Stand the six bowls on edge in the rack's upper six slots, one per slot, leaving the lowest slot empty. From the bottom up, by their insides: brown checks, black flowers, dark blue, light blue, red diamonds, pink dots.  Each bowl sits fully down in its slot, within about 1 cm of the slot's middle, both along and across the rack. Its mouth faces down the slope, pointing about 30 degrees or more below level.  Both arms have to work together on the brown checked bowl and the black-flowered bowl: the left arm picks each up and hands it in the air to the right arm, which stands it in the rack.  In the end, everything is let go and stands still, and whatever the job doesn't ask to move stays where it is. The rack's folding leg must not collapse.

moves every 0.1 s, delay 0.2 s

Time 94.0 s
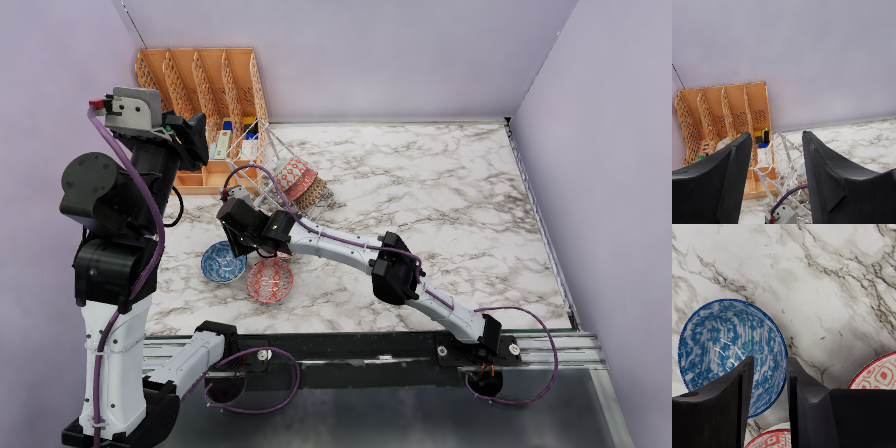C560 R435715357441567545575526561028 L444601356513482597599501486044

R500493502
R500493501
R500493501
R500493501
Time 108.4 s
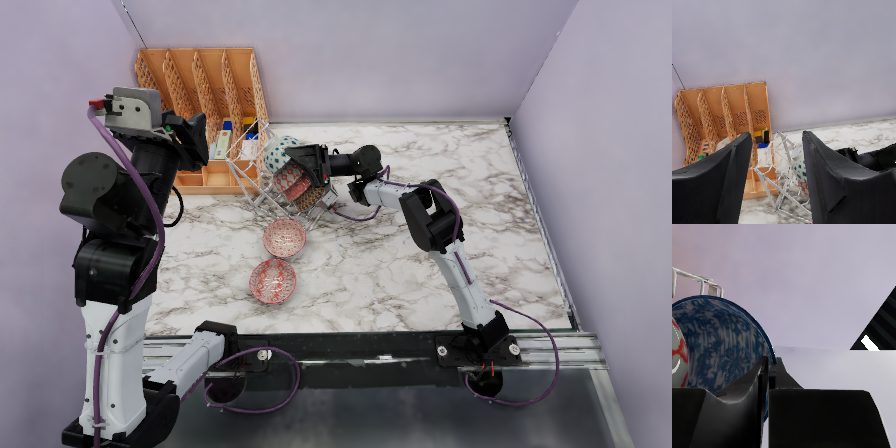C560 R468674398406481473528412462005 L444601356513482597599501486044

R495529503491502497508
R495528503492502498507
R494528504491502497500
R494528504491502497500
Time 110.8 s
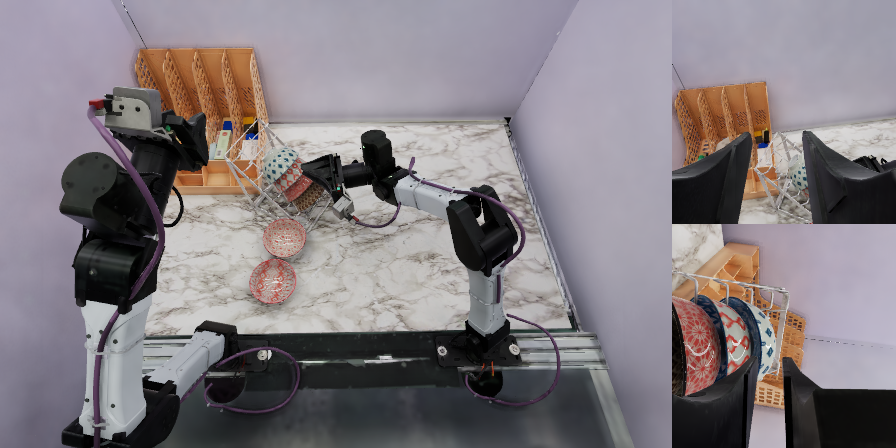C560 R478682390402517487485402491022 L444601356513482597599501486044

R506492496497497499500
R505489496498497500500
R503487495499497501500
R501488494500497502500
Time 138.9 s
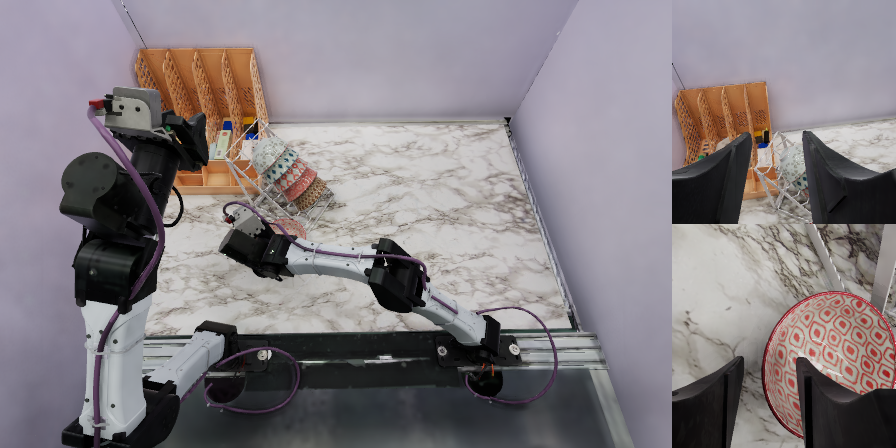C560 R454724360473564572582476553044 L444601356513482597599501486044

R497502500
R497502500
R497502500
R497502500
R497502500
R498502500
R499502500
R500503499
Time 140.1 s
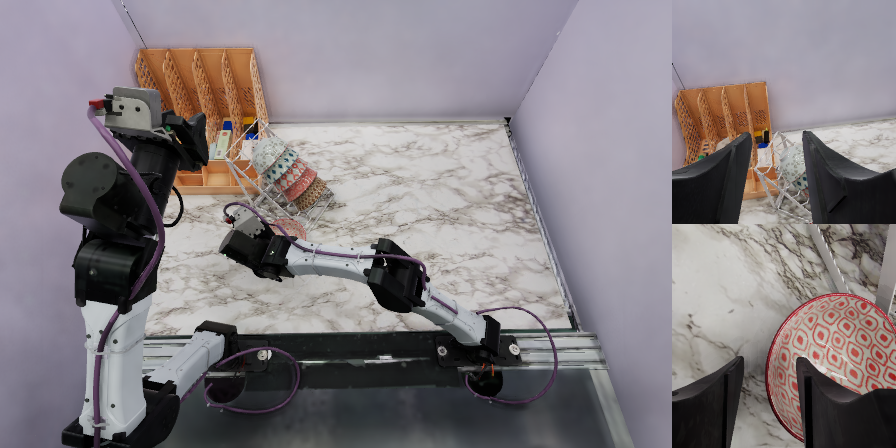C560 R453724360472563572582477552044 L444601356513482597599501486044

R500500500499499500460
R500500500499499500460
R498490496500499500466
R497479494500499500495
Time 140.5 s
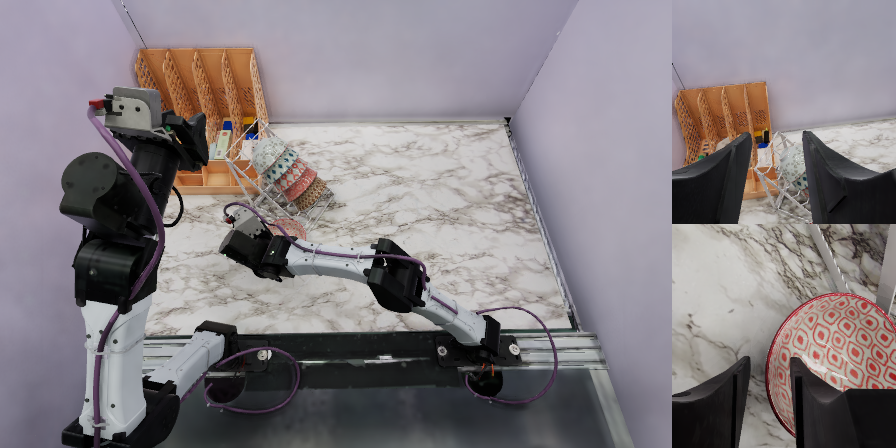C560 R453725360472563572582477552020 L444601356513482597599501486044

R495462489499501504495
R493446485499503508495
R494437488500506515495
R498434492500509520495
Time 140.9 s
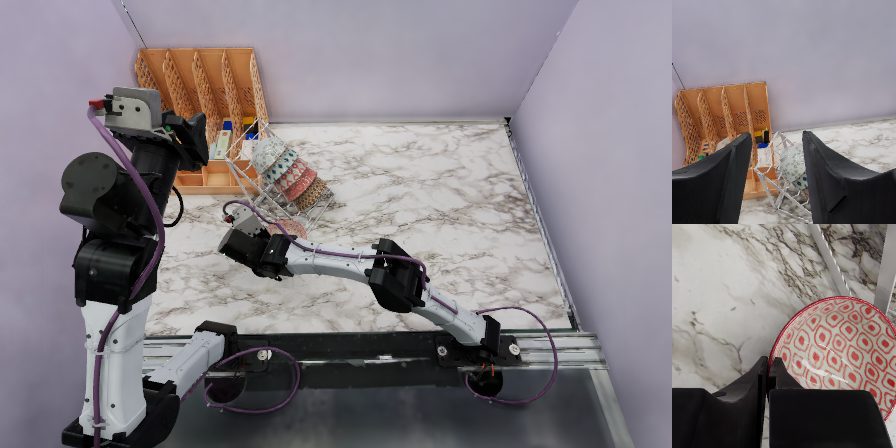C560 R453723359472564571582478553006 L444601356513482597599501486044

R505432499500511524495
R508422506500513527495
R504425508502510525495
R499421513503510528495
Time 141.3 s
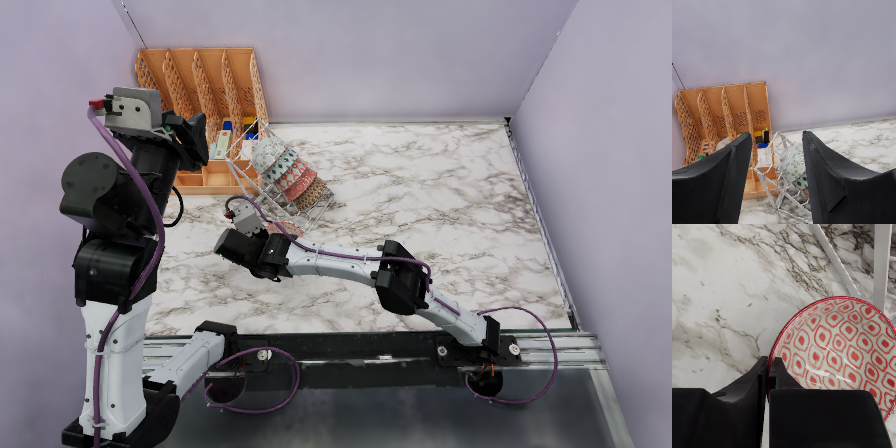C560 R452716355470564571588489547006 L444601356513482597599501486044

R502426516502510529495
R506427520501512530495
R508423523501513533495
R504428519503510528495
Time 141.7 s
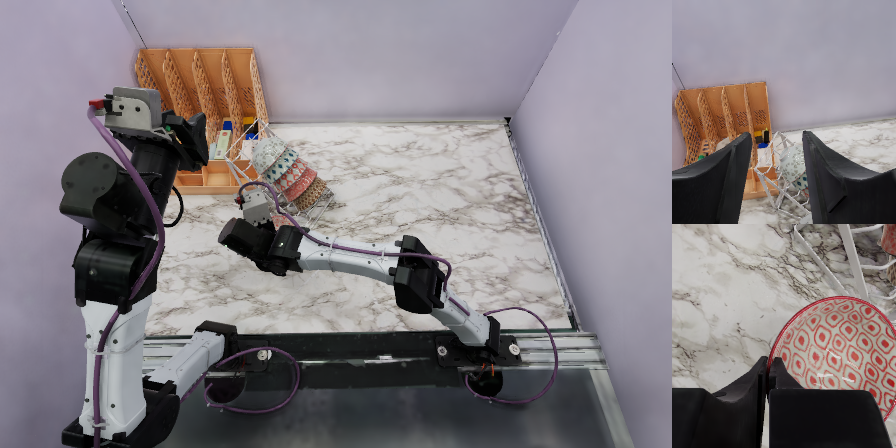C560 R452705355465559572591504541006 L444601356513482597599501486044

R503426518503509530495
R503425518503509531495
R506424521502510533495
R505430518503508528495
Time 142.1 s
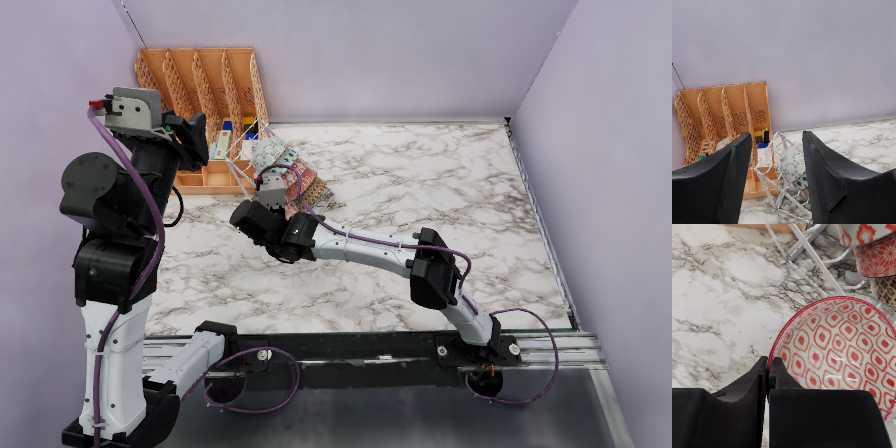C560 R454696360463554575593522530006 L444601356513482597599501486044

R506425520503509530495
R506423520503509532495
R507421521502509534495
R506428517503507529495
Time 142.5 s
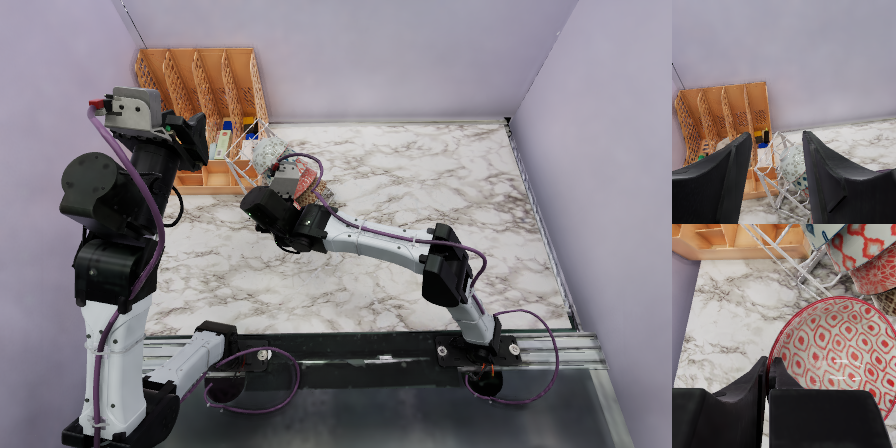C560 R456688365459548578589542521006 L444601356513482597599501486044

R507424519504508530495
R508422519504508532495
R509419521503509535495
R508426517504507530495
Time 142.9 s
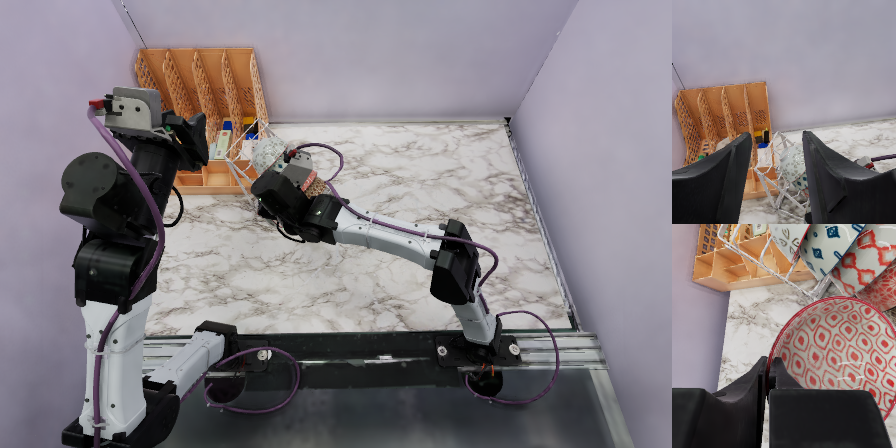C560 R457680370458542580582556514006 L444601356513482597599501486044

R510422519504508531495
R510420519505508533495
R508426513505506529495
R510420516505506532495
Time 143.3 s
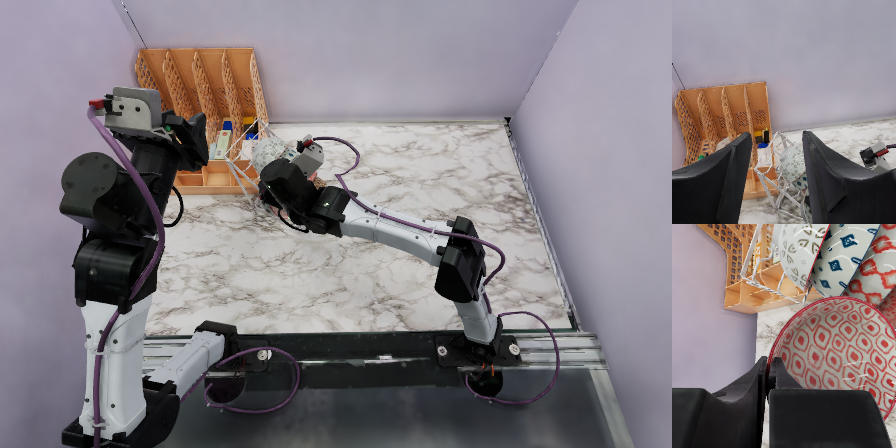C560 R458673375458536583571570506005 L444601356513482597599501486044

R510426511506505526495
R511420514506505530495
R510425510507504526495
R509428507507503523495
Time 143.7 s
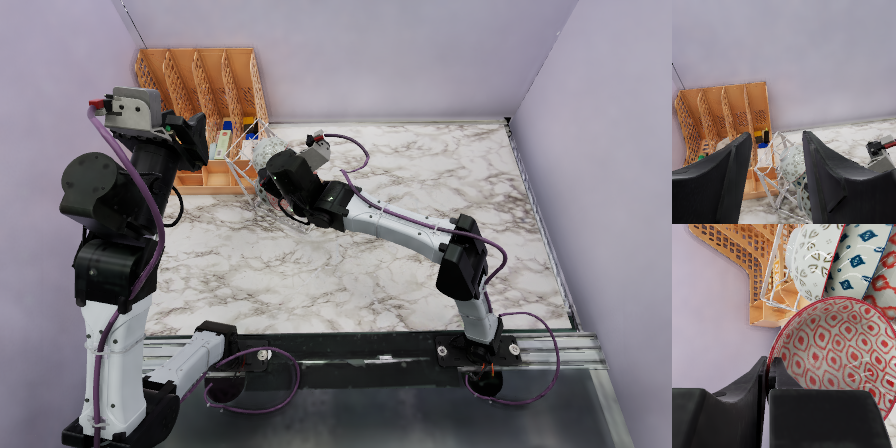C560 R458669380458531585560580500005 L444601356513482597599501486044

R511421510507504527495
R510424507507503524495
R510425506508503523495
R509428503509502519495
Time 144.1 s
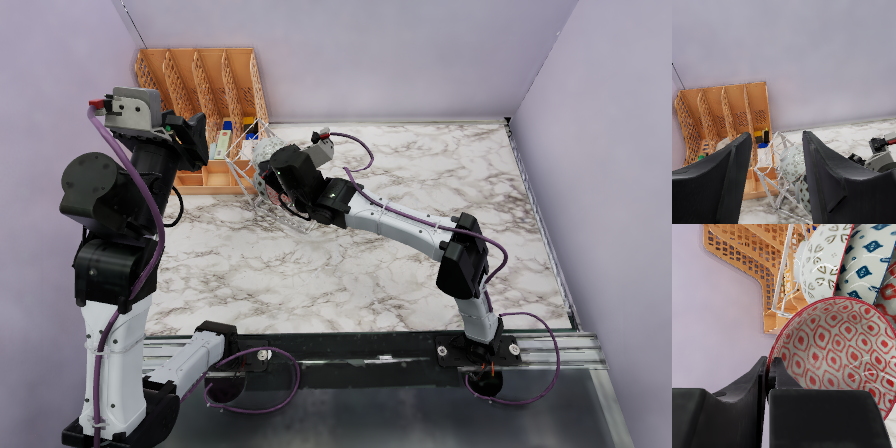C560 R458666383459528587551586496005 L444601356513482597599501486044

R510420508509504525495
R510421508509503524495
R510423507509503523495
R510427505509502520495
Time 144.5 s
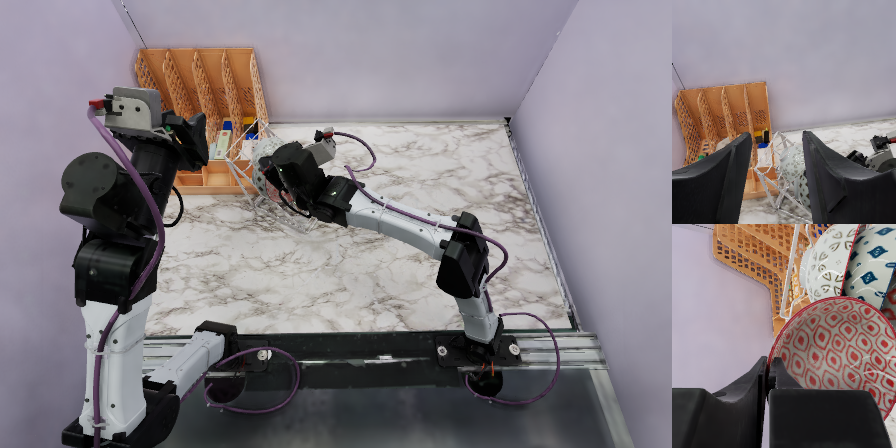C560 R459664384459527587547588495005 L444601356513482597599501486044

R511422509508504525495
R510424508508503524495
R510425507509503523495
R511425513509505526495
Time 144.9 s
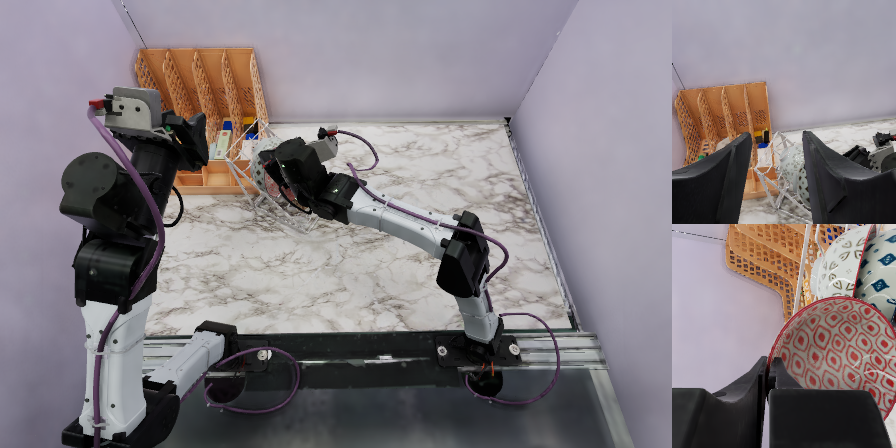C560 R459661386460524588541591494005 L444601356513482597599501486044

R512423518508506531495
R511426516508506529495
R511427523508507532495
R508436527508508533495
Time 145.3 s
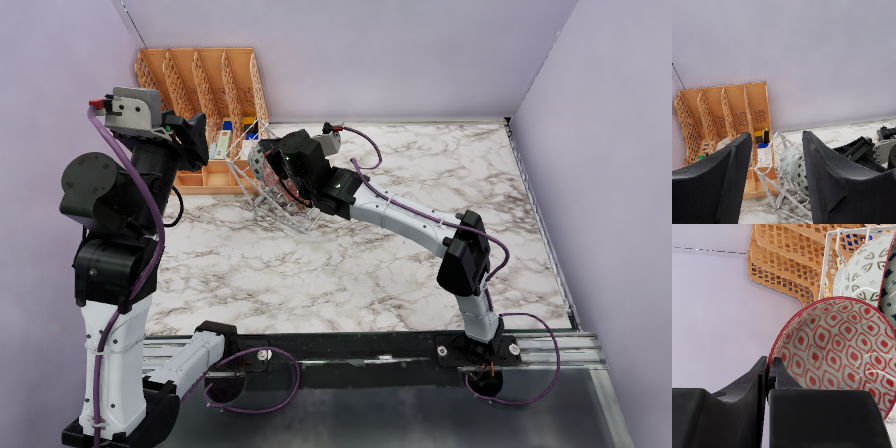C560 R460654390461518590527596493005 L444601356513482597599501486044

R505448534506509536495
R505456536506510536495
R507458528506509531495
R509459522507508527495
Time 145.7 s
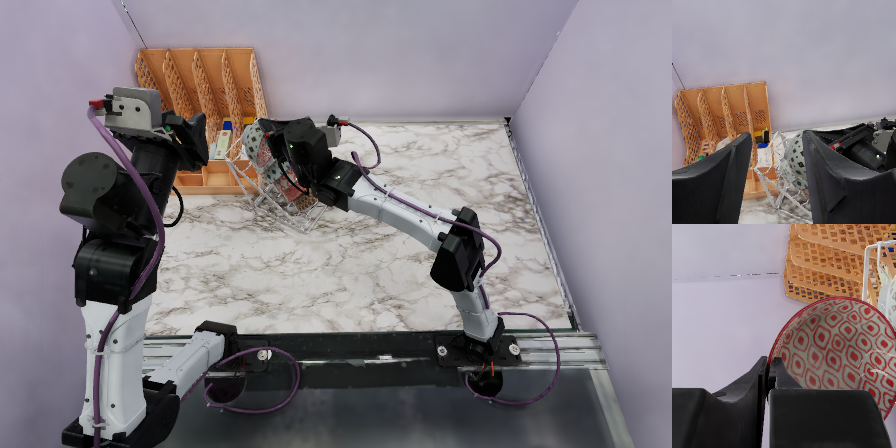C560 R460647398464509593506600492005 L444601356513482597599501486044

R510456516508506525495
R510452513508505524495
R511456513508505522495
R511458512508505520495
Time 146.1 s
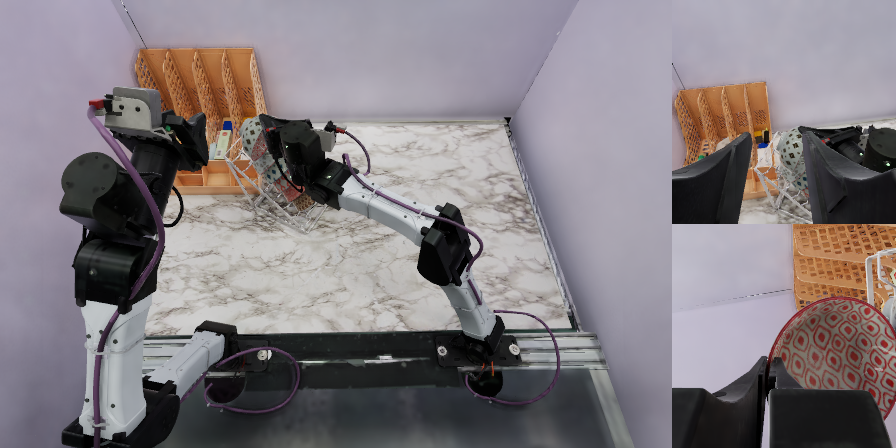C560 R459652405469507595493599490005 L444601356513482597599501486044

R511458511508505519495
R510458509508504518495
R510459509508504517495
R510460509507504517495
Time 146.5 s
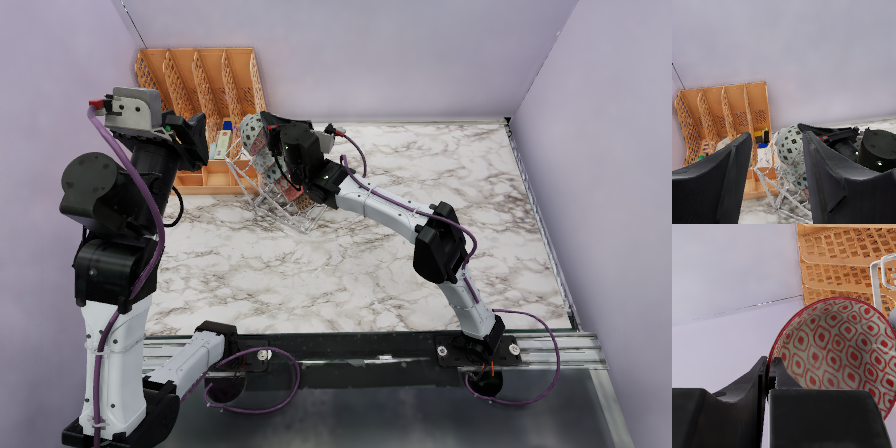C560 R459653408472505596485598491005 L444601356513482597599501486044

R510459508507504515495
R510458506507503514495
R510457503508502513495
R510458502508502512495
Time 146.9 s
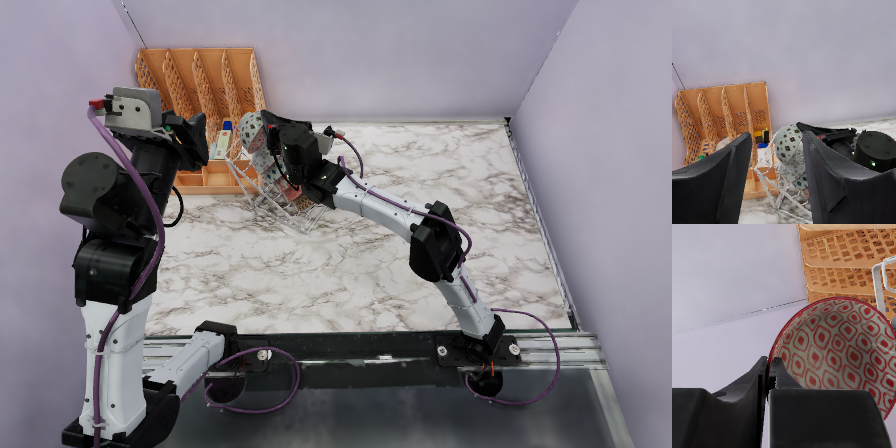C560 R458654410474504596480598491005 L444601356513482597599501487044

R510458502508502512495
R510459502508502511495
R509461502507502510495
R508467501506501509495
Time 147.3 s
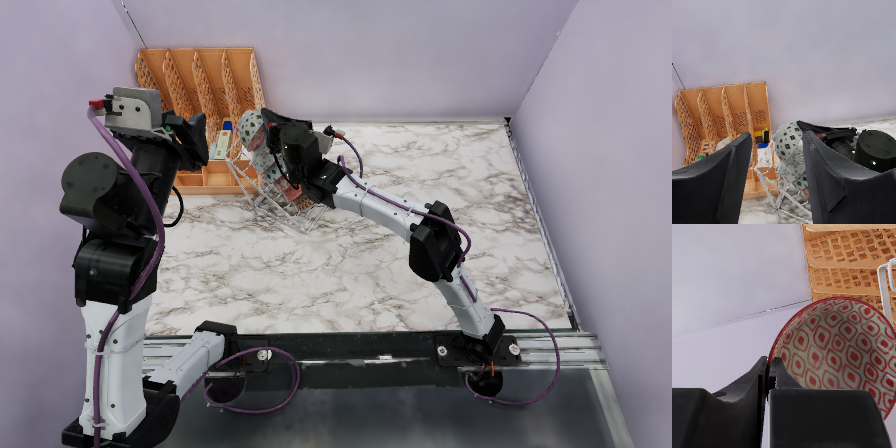C560 R459652411474502597478597492005 L444601356513482597599501487044

R505478499504501506495
R501492498
R499499497
R499500497
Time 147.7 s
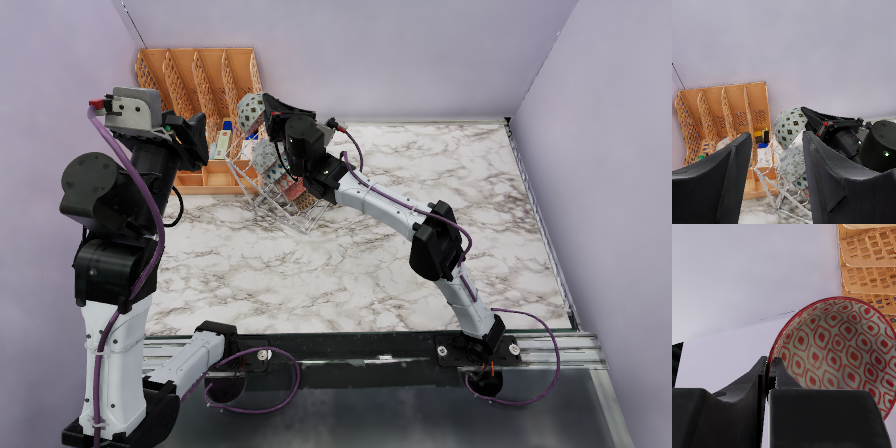C560 R461643412476494597469595498005 L444601356513482597599501487044

R498501497
R499501498
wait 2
R499507499501499500495
R498513500502499501495
R497521501504499502495
R496525501505500503495
R496525501507500504495
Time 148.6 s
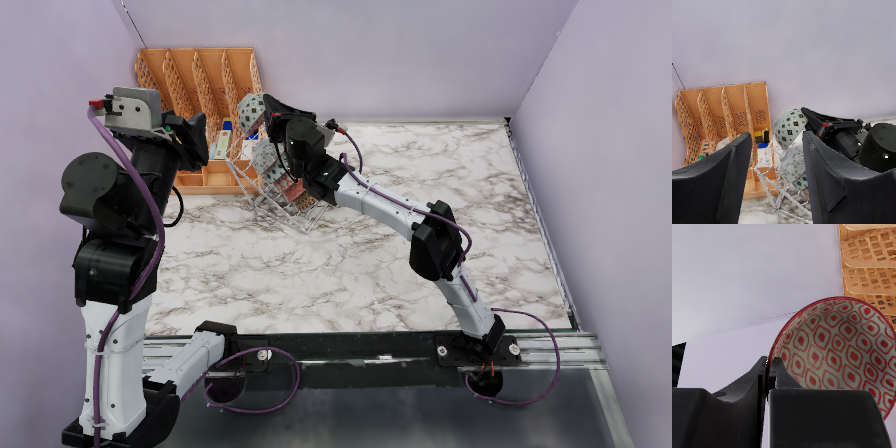C560 R461645412477493597468595499005 L444601356513482597599501487044

R495527501508500505495
R493533503508500504495
R491541505507500503495
R489545506505500502495
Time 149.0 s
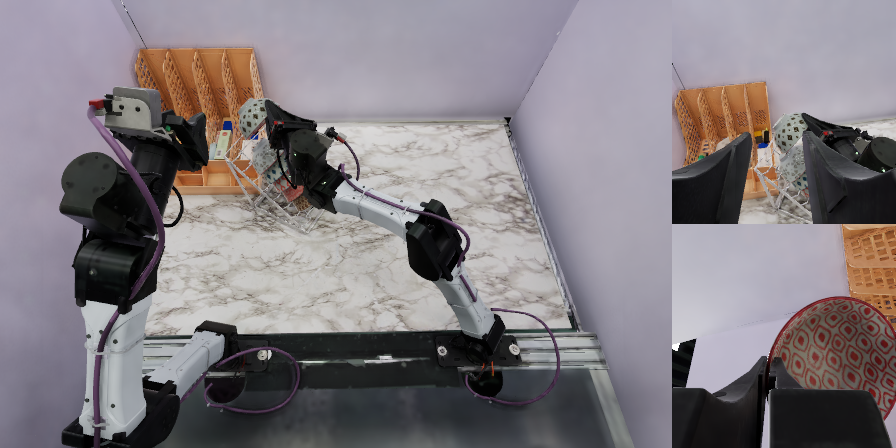C560 R461648412478487597463593503005 L444601356513482597599501487044

R490544506504500501495
R494539503503500501495
R498535500
R500532499
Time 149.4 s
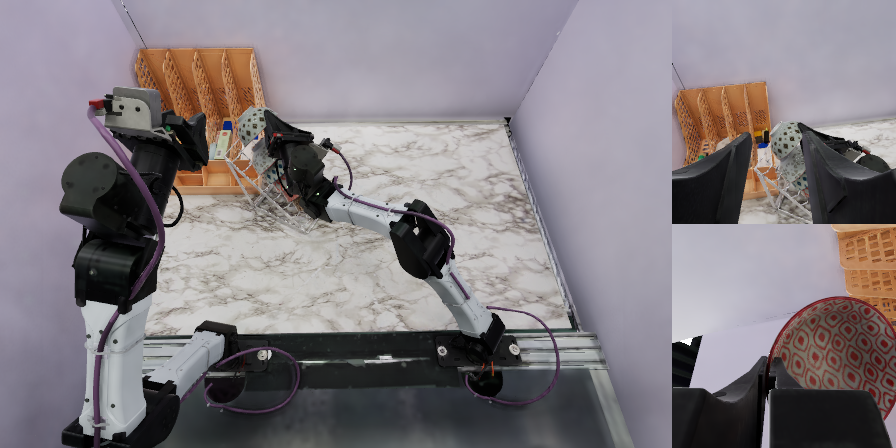C560 R459658413479481596458590509005 L444601356513482597599501487044

R500531499
R498532500500500496495
R496534501499499494495
R496532502498500494514
